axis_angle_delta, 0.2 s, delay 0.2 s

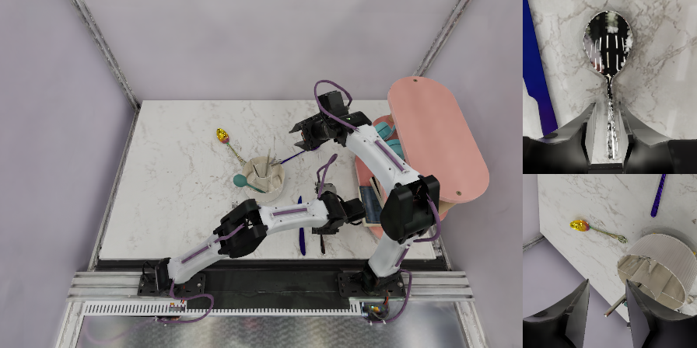R 424 -85 209, 53 32 -78, -68 -39 -62, 39. L 182 -169 17, 38 -2 -92, -1 -100 2, 22. Camera -144 24 956, 50 1 -87, 0 -100 -1

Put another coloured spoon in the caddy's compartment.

right gripper: 3.9
left position: -0.5 1.6 2.7; rotation: 0.90 0.43 0.00 3.7; gripper: 2.3
